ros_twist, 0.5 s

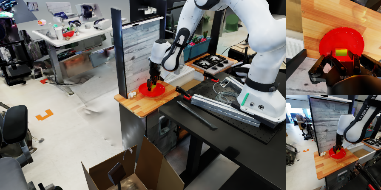R 610 101 29, 15 5 -99, -32 95 0, 67. Camera -324 948 832, 64 -52 -57, -64 -77 0

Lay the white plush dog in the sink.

twist: {linear: {x: -0.003, y: 0.001, z: 0.023}, angular: {x: 0.00, y: 0.00, z: 0.00}}
gripper: {position: 0.066}
